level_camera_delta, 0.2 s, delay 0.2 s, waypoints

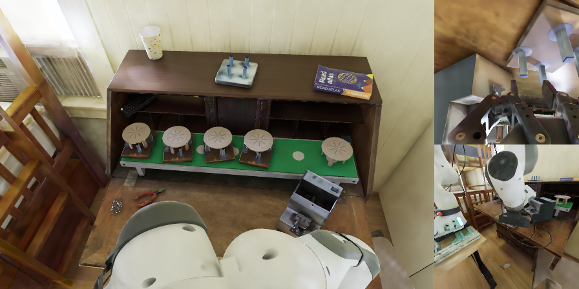R 191 878 281, -21 70 68, -96 -1 -29, 39. Camera 947, -3 77 63, 100 4 0

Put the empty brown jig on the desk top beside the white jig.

R502528514500502499501
